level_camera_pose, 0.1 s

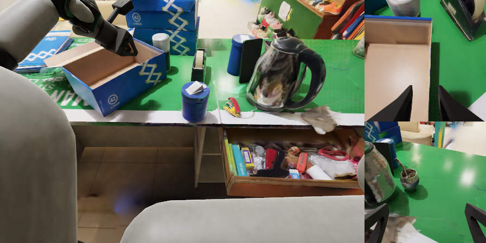R 607 207 398, -40 30 87, 91 2 42, 89. L -165 276 560, 41 74 53, 79 0 -62, 30. Base. Camera 445, 0 74 67, 100 0 0
R652552349460530587591502542089 L459569390541574553579500438030 B500500500

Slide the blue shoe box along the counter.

L460569391541575552578500438030
